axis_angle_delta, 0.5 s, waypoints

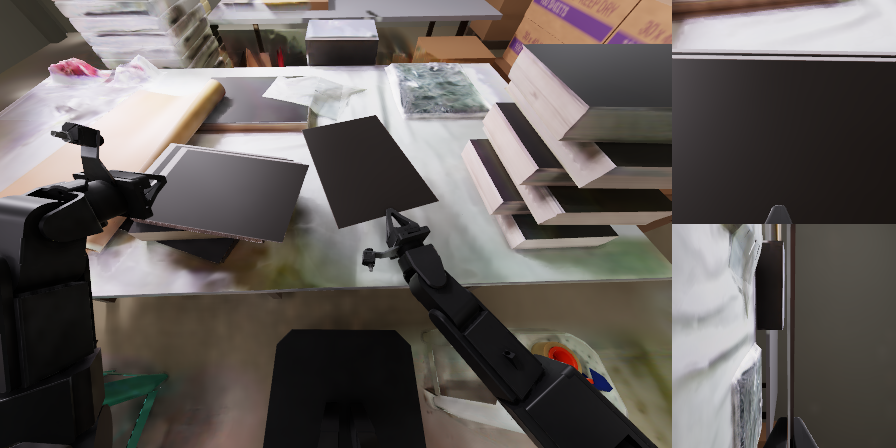R 491 -96 158, 95 30 -2, 2 1 100, 2. L 496 371 262, 86 -14 -50, -16 -99 -1, 0. Base. Camera 216 27 564, 52 1 -86, 1 -100 -1

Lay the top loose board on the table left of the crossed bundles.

right position: -0.8 -2.3 -4.2; rotation: -0.01 0.37 -0.93 24.9; gripper: 0.0
left position: 0.0 0.0 0.0; rotation: -0.22 0.33 0.92 0.1; gripper: 0.0
